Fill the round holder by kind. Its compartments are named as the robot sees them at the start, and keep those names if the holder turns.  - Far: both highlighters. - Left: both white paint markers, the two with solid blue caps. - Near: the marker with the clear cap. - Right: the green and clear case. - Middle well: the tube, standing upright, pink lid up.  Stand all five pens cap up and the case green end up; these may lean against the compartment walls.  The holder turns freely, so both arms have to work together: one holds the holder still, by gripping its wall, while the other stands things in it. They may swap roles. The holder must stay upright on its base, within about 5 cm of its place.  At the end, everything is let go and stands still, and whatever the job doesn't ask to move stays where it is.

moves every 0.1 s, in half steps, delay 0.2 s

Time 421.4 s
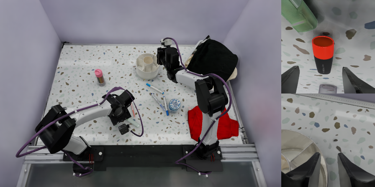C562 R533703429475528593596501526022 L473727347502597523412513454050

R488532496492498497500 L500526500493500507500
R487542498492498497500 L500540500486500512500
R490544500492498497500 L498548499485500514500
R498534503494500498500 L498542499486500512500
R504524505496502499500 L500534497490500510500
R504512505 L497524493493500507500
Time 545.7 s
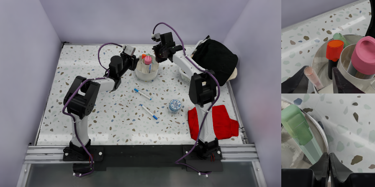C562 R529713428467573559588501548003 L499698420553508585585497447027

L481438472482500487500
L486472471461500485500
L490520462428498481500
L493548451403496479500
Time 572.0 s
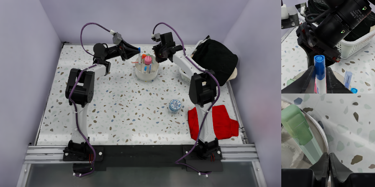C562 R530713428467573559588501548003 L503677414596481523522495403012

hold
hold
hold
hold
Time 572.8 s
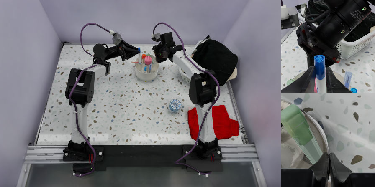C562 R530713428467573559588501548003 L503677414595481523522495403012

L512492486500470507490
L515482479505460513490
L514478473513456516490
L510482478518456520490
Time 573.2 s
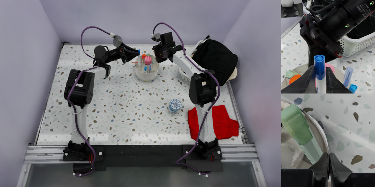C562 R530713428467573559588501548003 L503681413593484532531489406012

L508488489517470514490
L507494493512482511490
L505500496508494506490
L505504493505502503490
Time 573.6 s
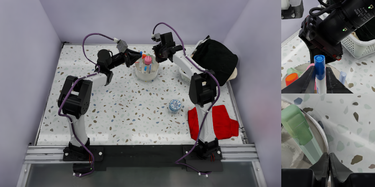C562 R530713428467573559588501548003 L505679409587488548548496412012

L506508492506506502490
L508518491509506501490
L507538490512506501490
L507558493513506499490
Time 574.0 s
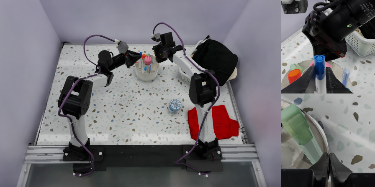C562 R530713428467573559588501548003 L505681409586489550550496414012

L507574493513506499490
L506574492516506499490
L504560491516506499490
L501548491516506499490
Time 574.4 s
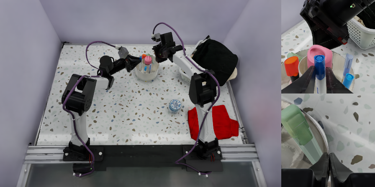C562 R530713428467573559588501548003 L505692409586489550550496414012

L500530490514506500490
L498524489512506501490
L500510486509508501490
L500506486506508502490
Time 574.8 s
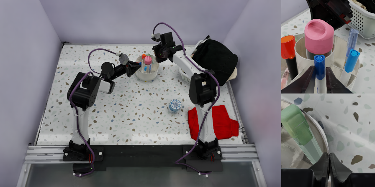C562 R530713428467573559588501548003 L505701408586488550550497414012

L501506488505506503490
L502508490503506502490
L504508491503506502490
L505508493503506502490
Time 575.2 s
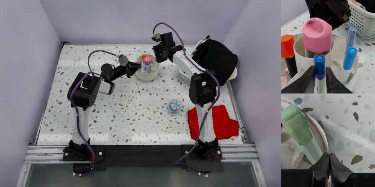C562 R530713428467573559588501548003 L505701408586487550550498413012

L506508492503506502490
L505506493503506502490
L505506493503506502490
L505506493503506502490
L503506495503506502490
L502506497
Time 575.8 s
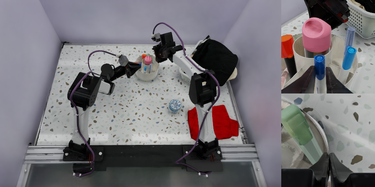C562 R530713428467573559588501548003 L505701407586487549549498413012

L501506498
L502506501
L500506503
L500506503
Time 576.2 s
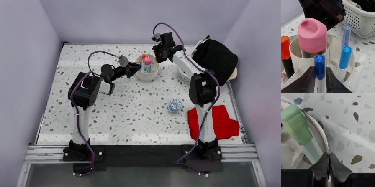C562 R530713428467573559588501548003 L505701406587486547547501412012

L500506503
L500506503
L500506503
L500506503
L500504503
L498506503496498502519
L499504502496498502519
L499504502497498500517
L499490502
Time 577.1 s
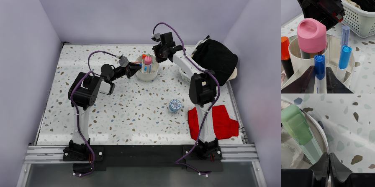C562 R530713428467573559588501548003 L505702406588487547547500412020

L499480502507498497500
L499480502507500497500
L500480500507500497500
L494460501512498496500
L490440500516498494500
L482416495519498494500
L474396489522496493500
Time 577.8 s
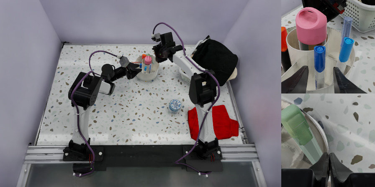C562 R530713428467573559588501548003 L505704406588490547547497412029

R500500500500500500520 L461376475519498494500
R500500500500500500520 L451376461509500497500
R500500500500500500518 L445404450492506501500
L442436443472510505500
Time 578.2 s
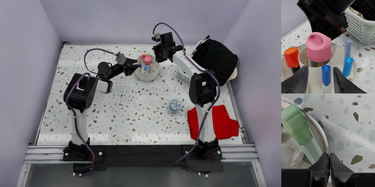C562 R530713428467573559588501548012 L501691406586483548549504413029

R499476502506500502500 L457464453472510505500
R500454503509500504500 L471486468475508504500
R502430501514500505500 L491514484482504502500
R504410498517500507500 L503532495483502500500
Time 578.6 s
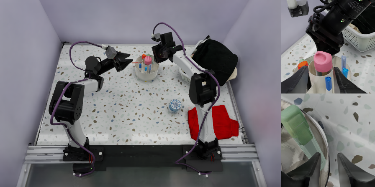C562 R529712428467573559588501548022 L492675401587483547549506413029

R510406485515500506500 L505528496487502501500
R518412474509500504500 L506526495488502499500
R526432455500500500500 L505526496488502499500
R533452442491498496500 L505524496488502499500
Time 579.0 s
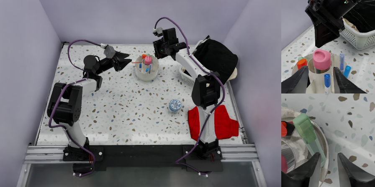C562 R530699428464566566588500548022 L491675400587485547548505412029

R542486419475498490500 L503524495488502499500
R550508403466498486500 L503522495488502499500
R543518420469498488500 L503520495490502500500
R534520441475498490500 L502518497490502500500
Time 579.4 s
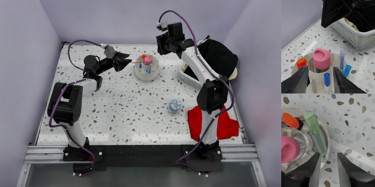C562 R531686423463563568588499548022 L491676400587485547548504412029

R516534470481498492500 L501512498493500500500
R506550487484498491500 L501508498
R503550492487498494500 L501504498
R503546495487498494500
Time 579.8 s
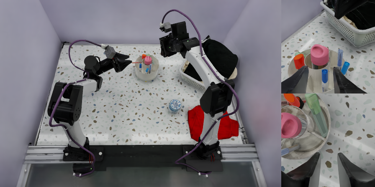C562 R536683415465569563588501548022 L491678400587487547548500412029

R506546495487498494500
R506546495487498494500
R503546495487498494500
R503546495487498494500
R503546495487498494500
R503542495489498495500
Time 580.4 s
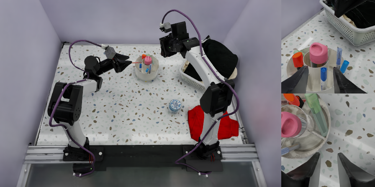C562 R536683415465569563588501548022 L491679400587488547548499412029

R503530495492498497500
R503514495
R502504497
hold
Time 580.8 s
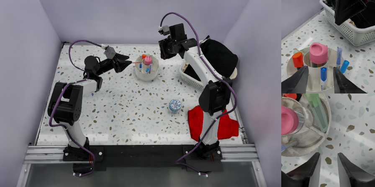C562 R536689415466573559587501549022 L491679400587488547548499412029

R502496501
R500492503
R500492503
R499492502
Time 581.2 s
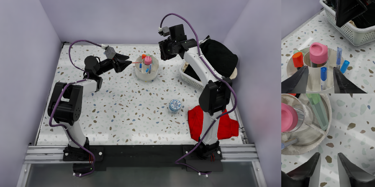C562 R536690414466574558587502549022 L491679400587488547548499412029

R499492502
R499492502
R499492502
R499492502
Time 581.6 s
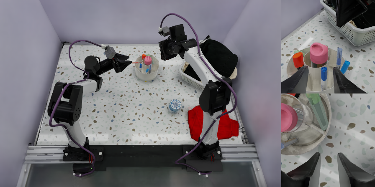C562 R536690414466574558587502549022 L491679400587488548548499412029

R499492502
R499492502
R499494502
R499492502
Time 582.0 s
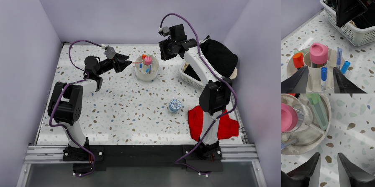C562 R536690414466574558587502549022 L491679400587488548548499412029

R499494502
R499494502
R499494502
R499494502
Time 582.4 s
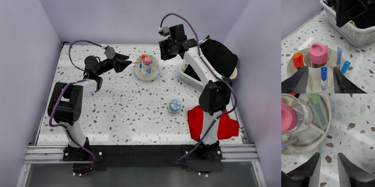C562 R536690414466574558587502549022 L491679400587488548548499412029

R499494502
R500494500
R500494500
done
